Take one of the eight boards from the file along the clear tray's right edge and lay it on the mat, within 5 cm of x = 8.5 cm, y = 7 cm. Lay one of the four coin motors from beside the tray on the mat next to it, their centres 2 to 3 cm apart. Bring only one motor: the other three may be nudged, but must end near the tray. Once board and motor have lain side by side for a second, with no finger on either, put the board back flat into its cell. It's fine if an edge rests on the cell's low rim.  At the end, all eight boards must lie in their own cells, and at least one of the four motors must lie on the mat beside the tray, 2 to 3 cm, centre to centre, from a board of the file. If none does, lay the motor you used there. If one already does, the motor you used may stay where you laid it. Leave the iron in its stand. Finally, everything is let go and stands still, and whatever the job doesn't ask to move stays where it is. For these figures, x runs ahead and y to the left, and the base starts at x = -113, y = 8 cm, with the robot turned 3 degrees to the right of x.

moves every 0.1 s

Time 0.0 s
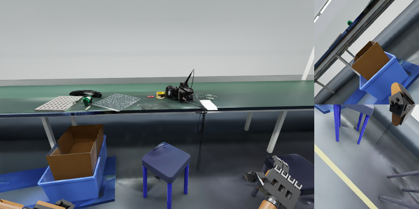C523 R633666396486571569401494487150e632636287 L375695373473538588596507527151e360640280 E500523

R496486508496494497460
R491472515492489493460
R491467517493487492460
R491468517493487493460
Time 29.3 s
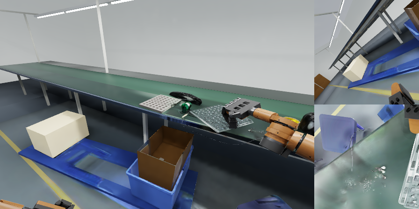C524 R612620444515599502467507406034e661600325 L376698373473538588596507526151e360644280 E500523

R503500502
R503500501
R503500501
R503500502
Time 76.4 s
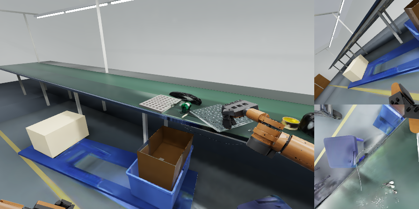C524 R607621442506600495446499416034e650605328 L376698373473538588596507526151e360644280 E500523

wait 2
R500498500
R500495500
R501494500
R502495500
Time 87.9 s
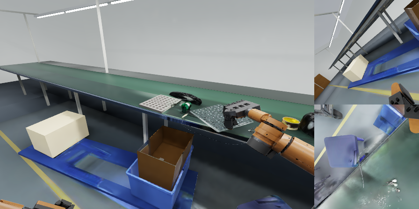C524 R609620440506600495446499416034e648608326 L376698373473538588596507526151e360644280 E500523

R501499498
R501500498
R501500498
R501499498
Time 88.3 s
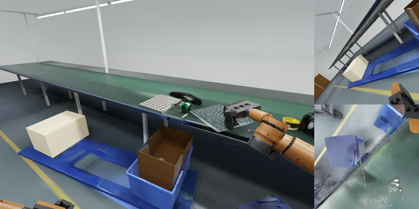C524 R609620440506600495446499416034e649609326 L376698373473538588596507526151e360644280 E500523

R501499498
R501500498
R501500498
R501500498
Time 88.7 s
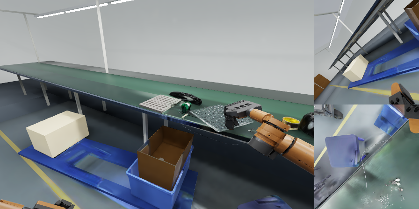C524 R610620439506600495446499416034e650609325 L376698373473538588596507526151e360644280 E500523

R501500498
hold
hold
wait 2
R501500499
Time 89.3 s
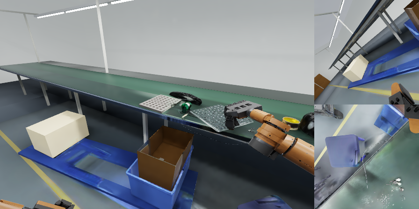C524 R610620438506600495446499416034e650609325 L376698373473538588596507526151e360644280 E500523

R501499498
R501499498
hold
R501500499
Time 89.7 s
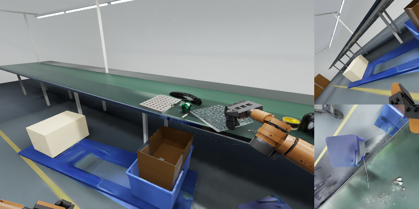C524 R610620438506600495446499416034e651609325 L376698373473538588596507526151e360644280 E500523

R501500498
R501500498
R500499499
R500499498
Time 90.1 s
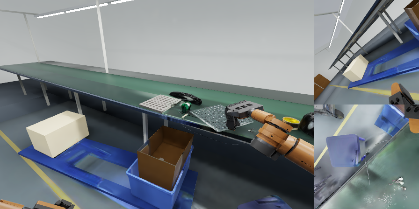C524 R610620437506600495446499416034e651609325 L376698373473538588596507526151e360644280 E500523

R501500498
R502500498
hold
hold
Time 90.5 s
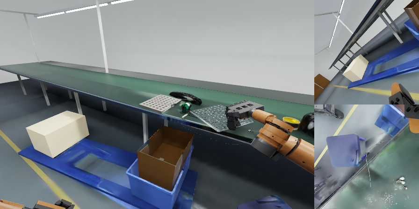C524 R611619436506600495446499416034e652609324 L376698373473538588596507526151e360644280 E500523

hold
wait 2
R500496500
R500493500
R498493503
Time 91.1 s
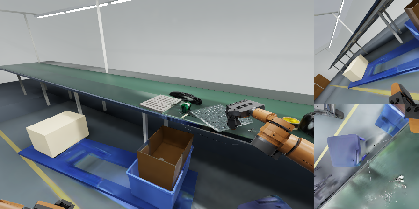C524 R611618437506600495446499416034e651608325 L376698373473538588596507526151e360644280 E500523

R496494507
R496496506
R497498504
R498500504
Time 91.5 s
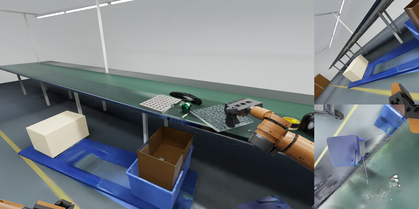C524 R610616439506600495446499416034e650607327 L376698373473538588596507526151e360644280 E500523

R498500504
R498500503
R499500502
R499500502
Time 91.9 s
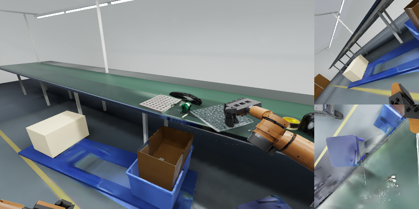C524 R609617440506600495446499416034e649607327 L376698373473538588596507526151e360644280 E500523

R499499502
R499500502
R499501502
R499500502
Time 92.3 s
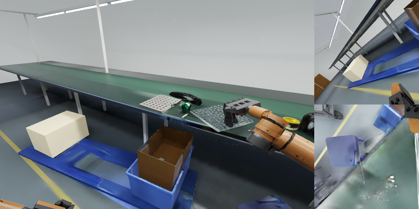C524 R609617441506600495446499416034e648606328 L376698373473538588596507526151e360644280 E500523

R498500502
R498501502
R499501502
R499500502
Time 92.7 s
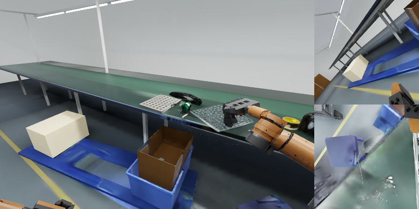C524 R608617442506600495446499416034e647606328 L376698373473538588596507526151e360644280 E500523

R499500502
R499501502
hold
hold
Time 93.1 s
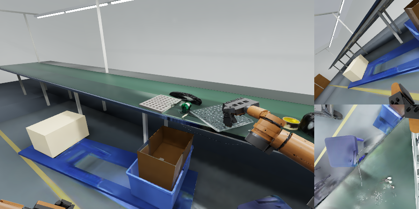C524 R608617442506600495446499416034e647606328 L376698373473538588596507526151e360644280 E500523

Re496503499
Re496503499
hold
hold
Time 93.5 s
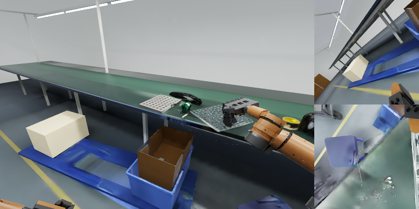C524 R608617443506600495446499416034e646607328 L376698373473538588596507526151e360644280 E500523

hold
hold
hold
hold
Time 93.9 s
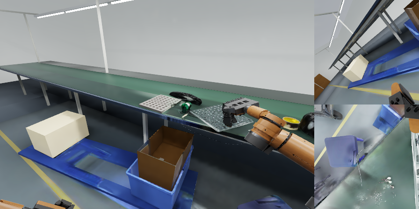C524 R608617443506600495446499416034e646607328 L376698373473538588596507526151e360644280 E500523

R500500500500500500491
R500500500500500500491
hold
hold
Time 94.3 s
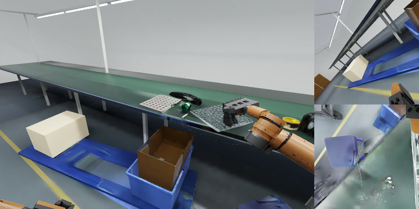C524 R608617443506600495446499416025e646607328 L376698373473538588596507526151e360644280 E500523

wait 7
R500500500500500500510
R500500500500500500510
hold
hold
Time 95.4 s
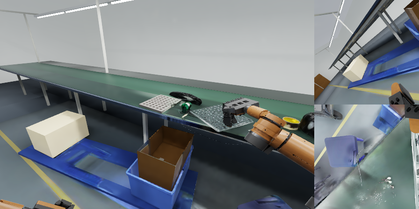C524 R608617443506600495446499416035e646607328 L376698373473538588596507526151e360644280 E500523

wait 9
R499503502
R498505503
R498505503
R499505502
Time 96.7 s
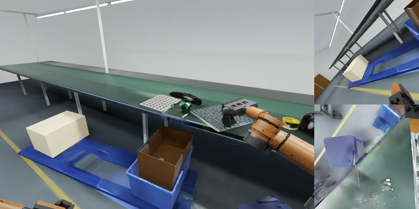C524 R607619444506600495446499416035e645607328 L376698373473538588596507526151e360644280 E500523

R500504500
R500503499
R500503499
R500502499
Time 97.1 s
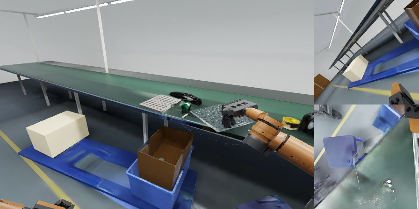C524 R608620443506600495446499416035e645608328 L376698373473538588596507526151e360644280 E500523

R500501498
R501501497
R502500497
hold
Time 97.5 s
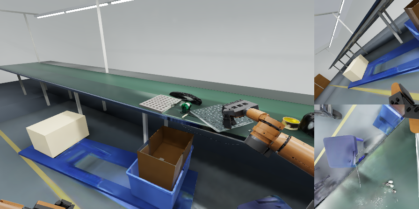C524 R608620442506600495446499416035e646609327 L376698373473538588596507526151e360644280 E500523

R501500499
R501500498
R501500498
R501500498
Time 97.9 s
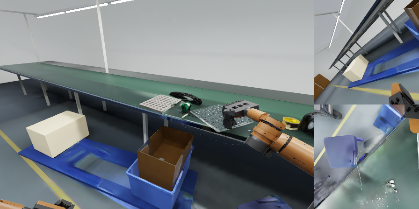C524 R608620442506600496446499416035e647609327 L376698373473538588596507526151e360644280 E500523

R501499498
R501499498
hold
R500499499
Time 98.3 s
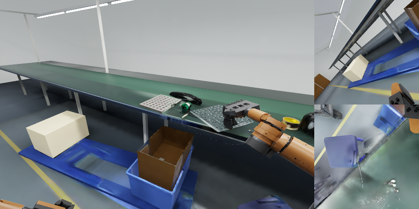C524 R609620441506600495446499416035e647609326 L376698373473538588596507526151e360644280 E500523

R500499498
R501499498
hold
R501500499
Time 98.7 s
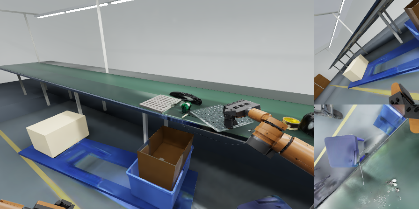C524 R609620440506600495446499416035e648609326 L376698373473538588596507526151e360644280 E500523

R501500498
R501500497
hold
hold
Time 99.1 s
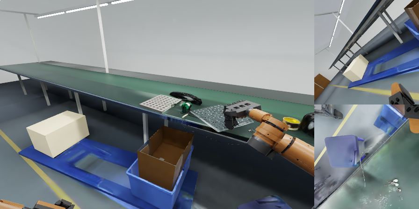C524 R609620439506600495446499416035e648609326 L376698373473538588596507526151e360644280 E500523

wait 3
R499500502
R499500503
R499499502
R498499502
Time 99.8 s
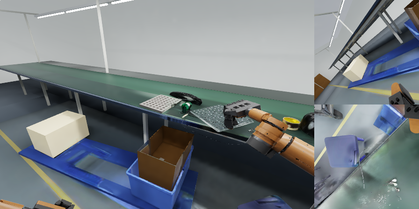C524 R609620440506600495446499416035e648609326 L376698373473538588596507526151e360644280 E500523

R498500502
R499500502
R499500502
R499499502
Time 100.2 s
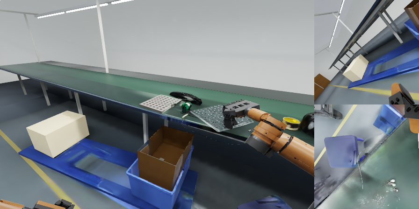C524 R609620441506600495446499416035e647609327 L376698373473538588596507526151e360644280 E500523

R499499502
R499499502
R498500502
R498500502
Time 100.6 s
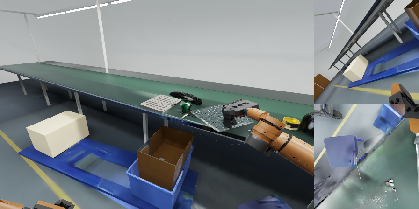C524 R608620442506600495446499416035e646608327 L376698373473538588596507526151e360644280 E500523

R499499502
hold
hold
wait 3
R500501498
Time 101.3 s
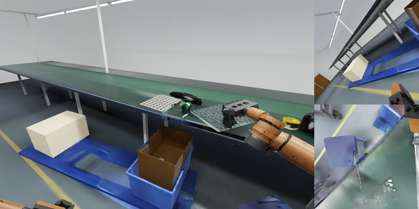C524 R608620442506600495446499416035e646608327 L376698373473538588596507526151e360644280 E500523

R501501496
R503501494
R504500493
R504500493
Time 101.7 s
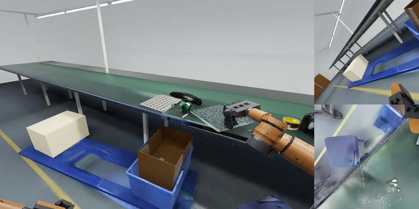C524 R609620440506600495446499416035e648609326 L376698373473538588596507526151e360644280 E500523

R504500493
R502501496
R502501496
R503500495
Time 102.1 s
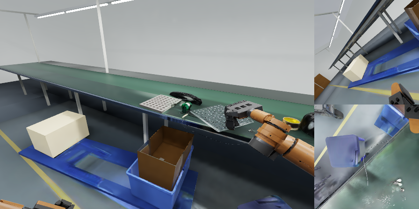C524 R610620437506600495446499416035e649610325 L376698373473538588596507526151e360644280 E500523

R502500497
R502502497
R502503497
R502502497
